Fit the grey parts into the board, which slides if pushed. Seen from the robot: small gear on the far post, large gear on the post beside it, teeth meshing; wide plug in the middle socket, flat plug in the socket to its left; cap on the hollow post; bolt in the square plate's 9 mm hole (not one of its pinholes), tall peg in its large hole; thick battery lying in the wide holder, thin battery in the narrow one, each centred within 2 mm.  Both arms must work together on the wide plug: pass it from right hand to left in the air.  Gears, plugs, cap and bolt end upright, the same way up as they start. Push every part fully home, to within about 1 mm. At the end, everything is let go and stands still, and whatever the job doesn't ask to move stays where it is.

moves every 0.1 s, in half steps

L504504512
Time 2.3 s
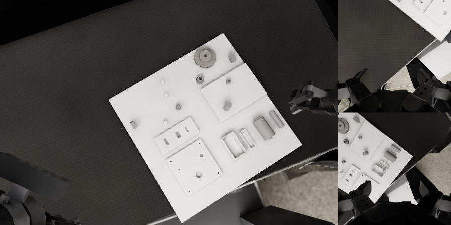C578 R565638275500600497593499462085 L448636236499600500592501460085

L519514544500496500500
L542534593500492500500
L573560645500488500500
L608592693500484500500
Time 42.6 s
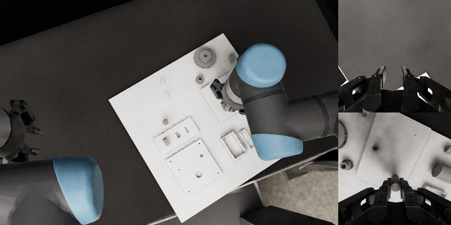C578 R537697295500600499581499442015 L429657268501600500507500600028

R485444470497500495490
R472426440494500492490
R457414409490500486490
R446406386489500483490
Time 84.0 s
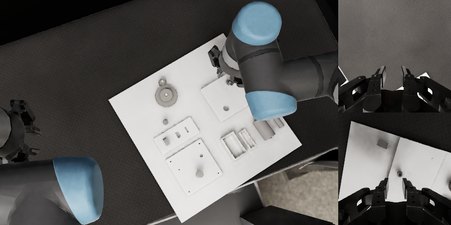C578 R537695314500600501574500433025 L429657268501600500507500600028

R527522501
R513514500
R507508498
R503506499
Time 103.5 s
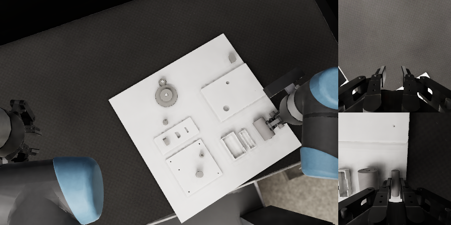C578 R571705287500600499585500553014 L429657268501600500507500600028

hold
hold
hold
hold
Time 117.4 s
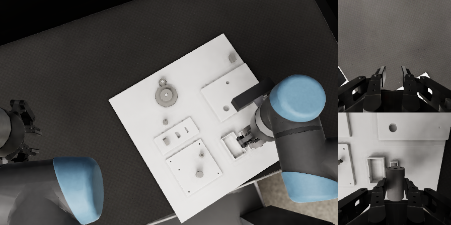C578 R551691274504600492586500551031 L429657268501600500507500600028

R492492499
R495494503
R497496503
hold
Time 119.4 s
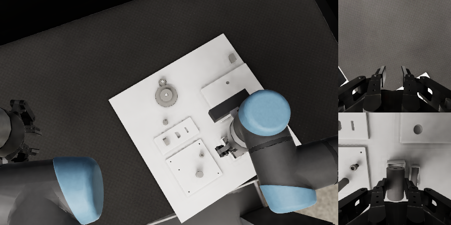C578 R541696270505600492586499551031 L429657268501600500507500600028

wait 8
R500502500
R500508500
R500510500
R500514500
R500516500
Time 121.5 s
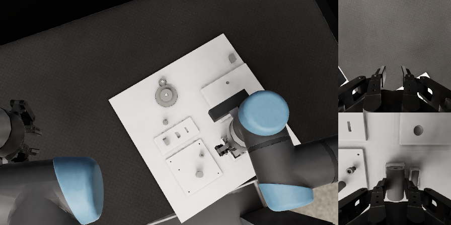C578 R540699270505600493586500551031 L429657268501600500507500600028

R501508498509500505490
R501508498511500506490
R501506498513500506490
R501506498509500505490
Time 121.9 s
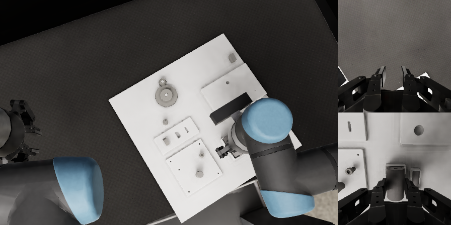C578 R540700270502600497586500551031 L429657268501600500507500600028

R501506498507500504490
R501506498
R503508499
R502506501
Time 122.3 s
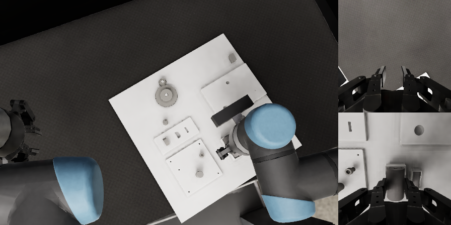C578 R540701270501600499586500551031 L429657268501600500507500600028

R502506501
R500504500
hold
hold
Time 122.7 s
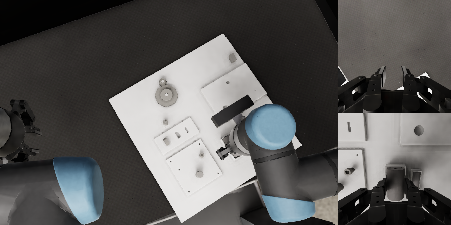C578 R541701270501600499586500551031 L429657268501600500507500600028

hold
R501502498500500500514
R501502498500500500512
R500500500500500500512
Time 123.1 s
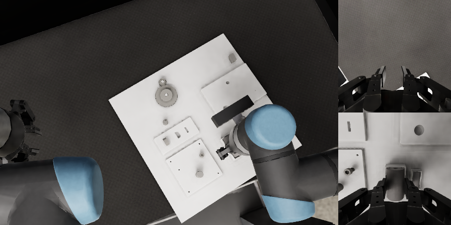C578 R541701270501600499586500551033 L429657268501600500507500600028

R500500500500500500512
R500500500500500500507
hold
hold
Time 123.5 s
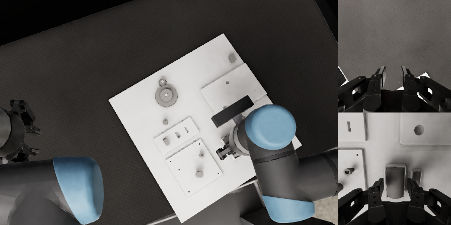C578 R541701270501600499586500551042 L429657268501600500507500600028

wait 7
R500480500
R500462500
R502446520513502506486
R503436541525504513486
R504434563538506519486
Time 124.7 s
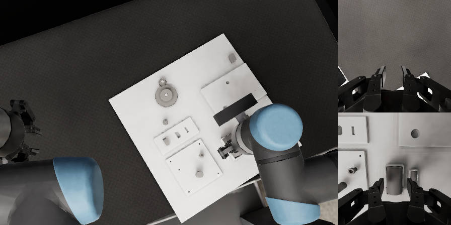C578 R541696272499600503586500551035 L429657268501600500507500600028

R503434577545508524490
R505436584550508526500
R506438589552508526500
R507438591552508526500
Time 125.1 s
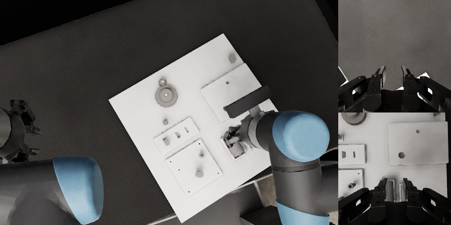C578 R541689281489597523588499548028 L429657268501600500507500600028

R507440591552508526500
R507440591552508526500
R507440591554508527500
R507440591554508527500
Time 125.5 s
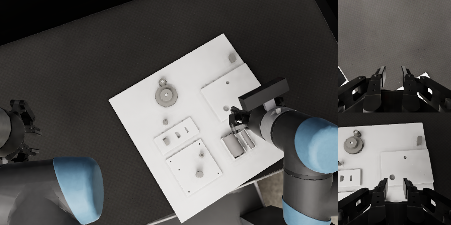C578 R542683291480589541589499545028 L429657268501600500507500600028

R507440591554508527500
R506454570540506520500
R505468546527506513500
R504482527515504507500
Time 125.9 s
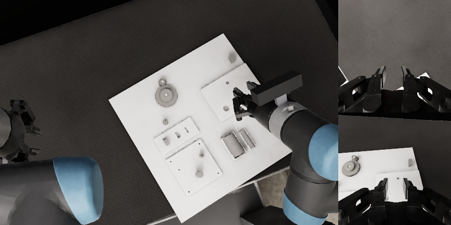C578 R542676301473576559591500542028 L429657268501600500507500600028

R502492511507502504500
R503496505
hold
hold
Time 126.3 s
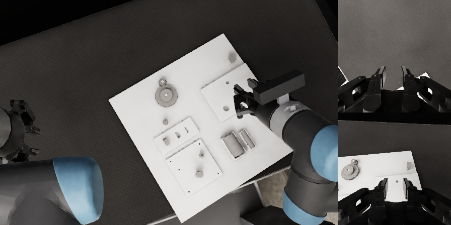C578 R542676302473575561591500541028 L429657268501600500507500600028

hold
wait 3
R500506513
R502522543
R505548586
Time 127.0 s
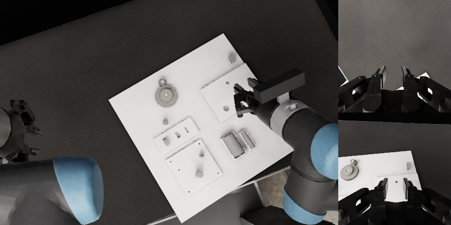C578 R543676303473575561591500541028 L429657268501600500507500600028

R509580623500498500500
R512608646502496501500
R514624644
R513612618
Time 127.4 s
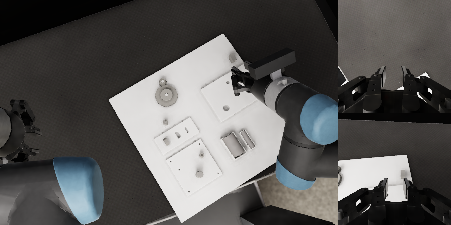C578 R544688319472575560591500542028 L429657268501600500507500600028

R508584581
R507552549
R504528527
R501512515
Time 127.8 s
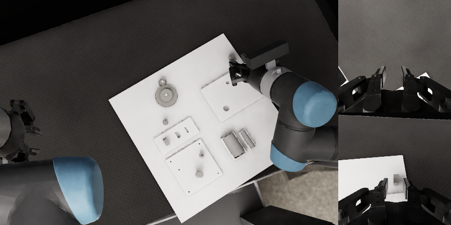C578 R545696326471574560590500543028 L429657268501600500507500600028

R501504509
R500502506
R501500504
hold
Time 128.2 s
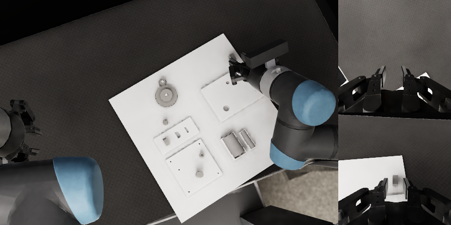C578 R545696327471574560590500543028 L429657268501600500507500600028

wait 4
R498514499
R498540499
R498554499
R498548499
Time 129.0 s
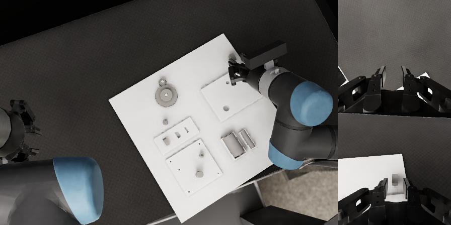C578 R545699328471574561590500543028 L429657268501600500507500600028

R499536497
R499522497
R498512499
R498506499
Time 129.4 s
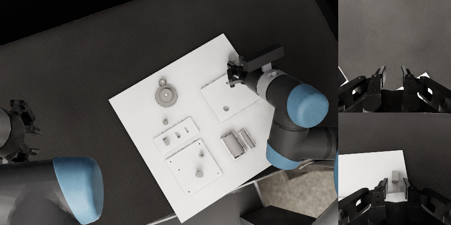C578 R545703328471574561590500543028 L429657268501600500507500600028

R498504499
hold
hold
hold
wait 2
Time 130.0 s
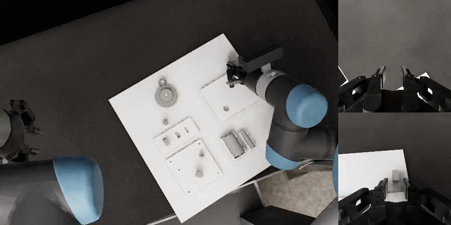C578 R545703327471574561590500543028 L429657268501600500507500600028

R500498500500502500472
R500498500500502500472
R502498501500502500472
R502498501
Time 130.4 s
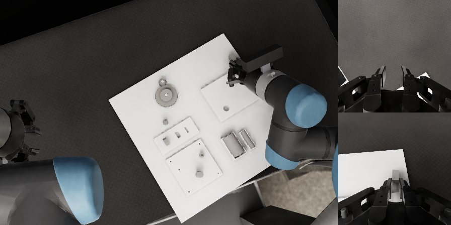C578 R545703327472574561591500542012 L429657268501600500507500600028

R502498501501500498487
R500498500501500498489
R500498500501500498489
R500498500500500500489
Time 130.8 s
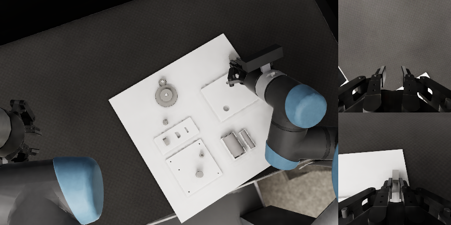C578 R545703327472574561591500542011 L429657268501600500507500600028

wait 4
R500496500
R500492500
R493478489500484500490
R486466478500468500490
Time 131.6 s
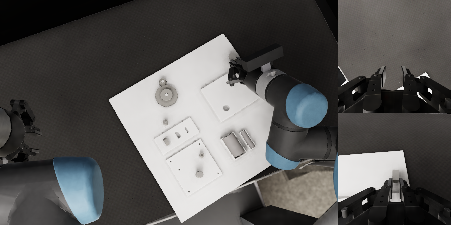C578 R544702327472574561591500542011 L429657268501600500507500600028

R477458467500454500490
R470454458500446500490
R468452451500440500490
R465452448500438500490
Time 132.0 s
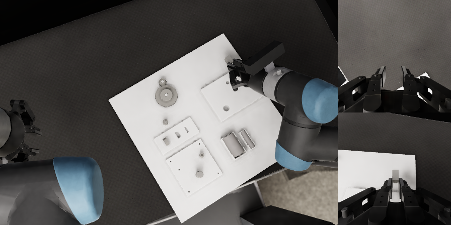C578 R542697324461574554581500559011 L429657268501600500507500600028

R464452445500438500490
R464452445500438500490
R464454445499438502490
R464452445499436502490
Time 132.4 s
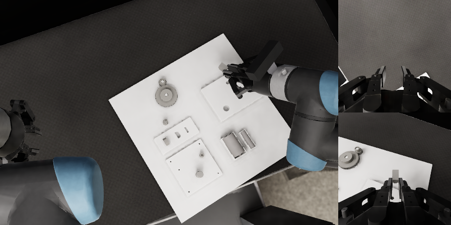C578 R537691317448575542563500578011 L429657268501600500507500600028

R464452445499436502490
R466452446500436500490
R466452446502436501490
R466452446502438501490
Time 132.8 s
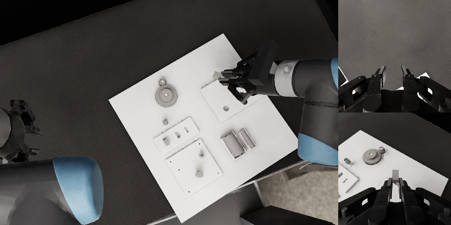C578 R532685310438575524537500593011 L429657268501600500507500600028

R466452446502436501490
R464452445499436502490
R472462459499452502490
R480474472499466502490
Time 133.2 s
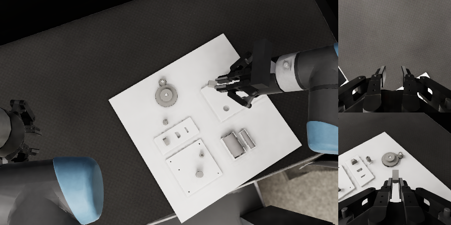C578 R529680305434574510515500599011 L429657268501600500507500600028

R487484483500482500490
R492492491500490500490
R496496494
hold
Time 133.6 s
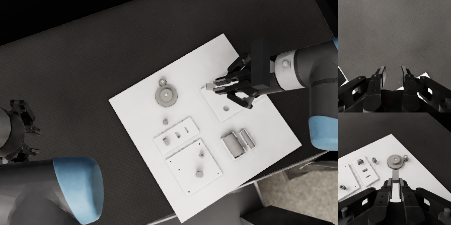C578 R527678303433574504507500600011 L429657268501600500507500600028

hold
hold
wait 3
L514502515
L557506551
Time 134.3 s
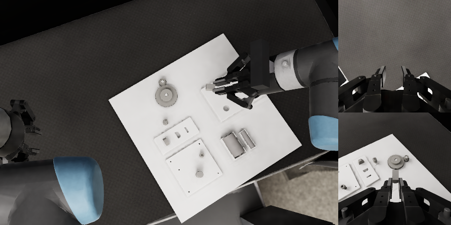C578 R527678302433574504506500600011 L430657268501600500507500600028

L623516603
L707528650
L685526633
L752538649
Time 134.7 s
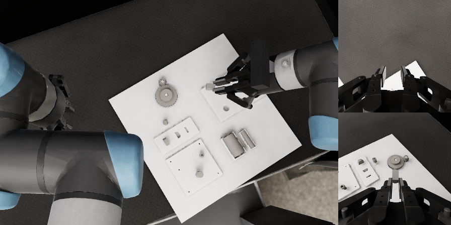C578 R527678303433574504506500600011 L448660282500600499507501600028

L696530607
L761542614
L704534582
L764546581
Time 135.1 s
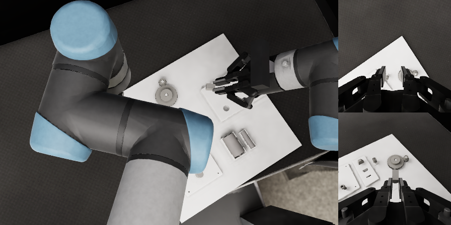C578 R527678303433574504506500600011 L475664295500600499507501600028

L705536557
L748544548500498500500
L754548536
L704538523
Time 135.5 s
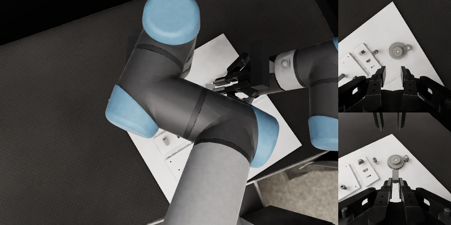C578 R527678302433574504506500600011 L503669302500600499506501600028

L669534513
L610522506
L566514504
L537508502
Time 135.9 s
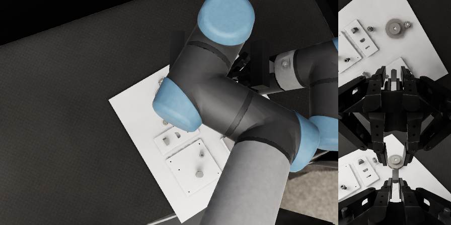C578 R527678302433574504506500600011 L518672303500600499506501600028

L518504502
L509502503
hold
hold
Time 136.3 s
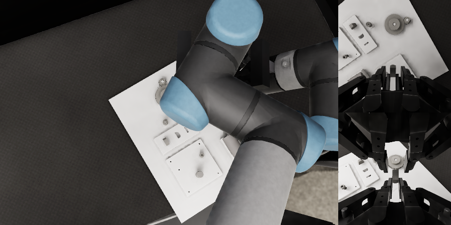C578 R527678302433574504506500600011 L521673303500600499506501600028

L494498500
L494498500
L494498500
L494498498
L496498499
hold
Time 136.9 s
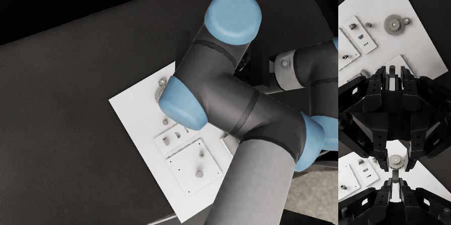C578 R527678302433574504506500600011 L520672303500600499506501600028

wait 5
L501512498
L499534497
L499544497
L501542498
L500532500
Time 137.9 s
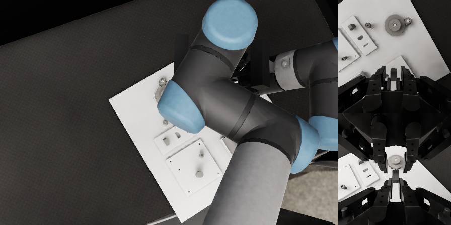C578 R527678302433574504506500600011 L520676303500600500506500600028

L502522501
L502514501
L502510501
L502510501
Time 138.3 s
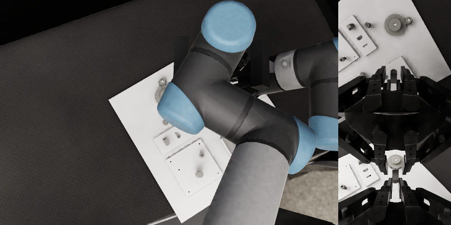C578 R527678302433574504506500600011 L520677303500600500506500600028

L501508503
L502506501
hold
hold
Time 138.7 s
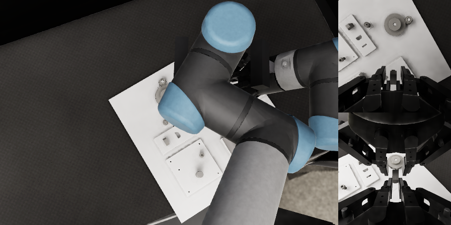C578 R527678302433574504506500600011 L520678303500600499506501600028

hold
hold
L500498500503500499472
L500498500503500499472
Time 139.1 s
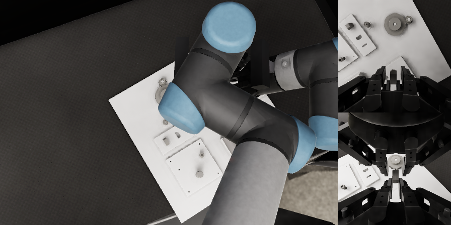C578 R527678302433574504506500600011 L520678303500600499506501600027

L500498500502500501472
L499496502500500500473
L500496500500500500488
L500496500500500500489
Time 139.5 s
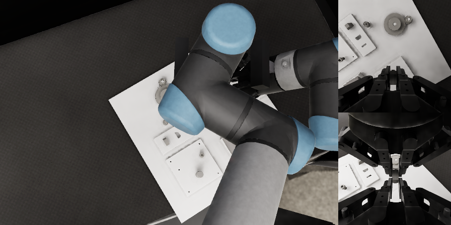C578 R527678302433574504506500600011 L520679303500600500506500600011

L500496500500500500489
L500496500500500500489
L500496500
L500496500
L500496500
L500496500
L500496500
L500496500
L500496500
L500496500
L500496500
L500496500
L500496500
L500496500
R499500502500500500519 L500496500
R499500502500500500519
R499500502500500500519 L500496500
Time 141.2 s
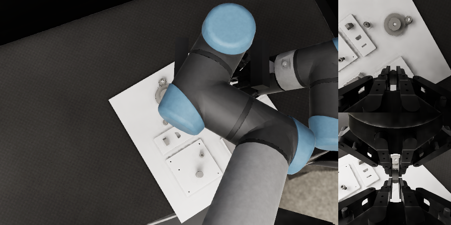C578 R527678302433574504506500600015 L520678303500600500506500600011

R499500502500500500519
R500500500500500500510
hold
hold
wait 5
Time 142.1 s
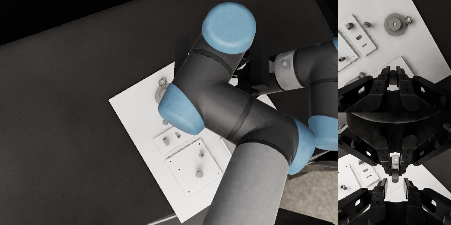C578 R527678302433574504506501600030 L520678303500600500506500600011

R508490501
R517482499
R539458498
R558436497
R578414495
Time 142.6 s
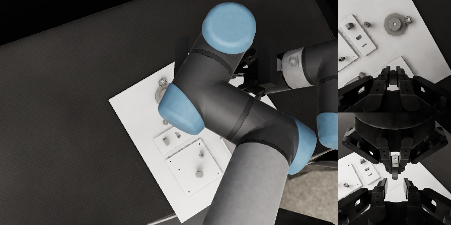C578 R531674302433574504506501600030 L520678303500600500506500600011

R593398494
R599388494
R604382491
R606380492
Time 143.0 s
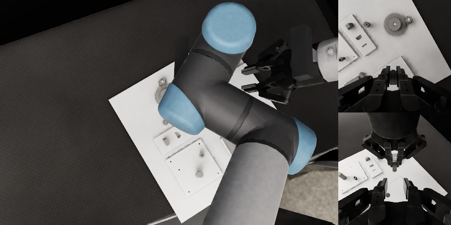C578 R542662302433574504506501600030 L520678303500600500506500600011

R609378490
R609378490
R609378490
R584406490
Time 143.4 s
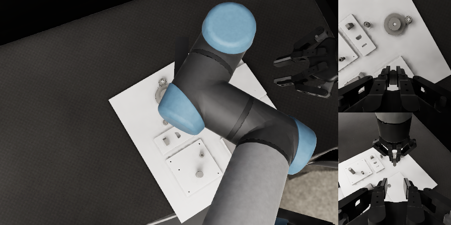C578 R554649301433574504506501600030 L520678303501600500506500600011

R556436491
R532462494
R516480497
R507490498
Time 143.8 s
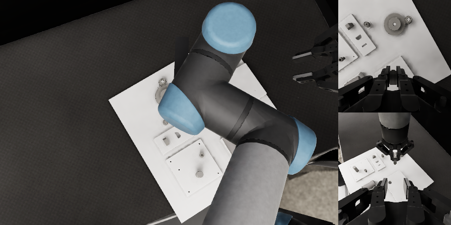C578 R560642301433574504506501600030 L520678303501600500506500600011

R504496499
hold
hold
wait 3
L496492494501516496490
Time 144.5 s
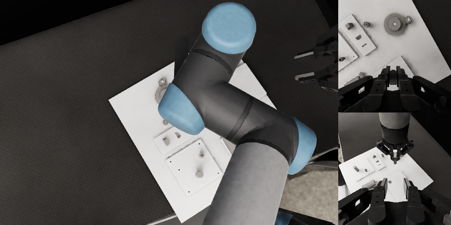C578 R561641300433574504506500600030 L520678303501600500506500600011

L491484489503532491490
L485476482505546487490
L481472476508556484490
L477470473508560482490
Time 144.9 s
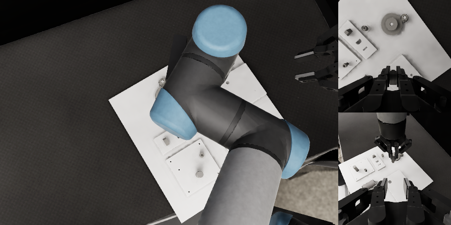C578 R561641301433574504506500600030 L519676301505600501522498597011

L476468471508562482490
L474468470508564482490
L475468468508564482490
L475470468509564480490
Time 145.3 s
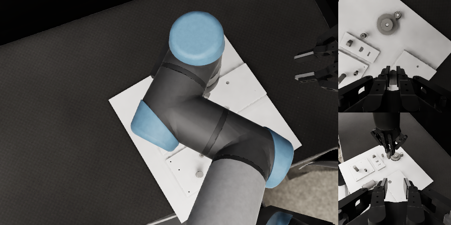C578 R561641301433574504506500600030 L516673298513599502546492588011

L475470468509564480490
L475470468509564480490
L475470468509564480490
L474470466508564482490
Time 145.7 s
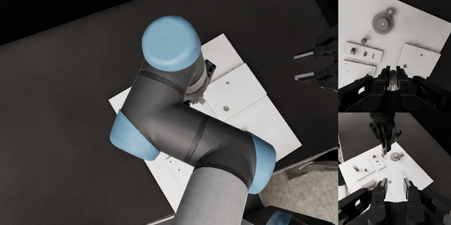C578 R561641300433574504506500600030 L513670294520598500565486575011

L474470466508564482490
L480478472507550485490
L486484480505534491490
L491490489502520494490
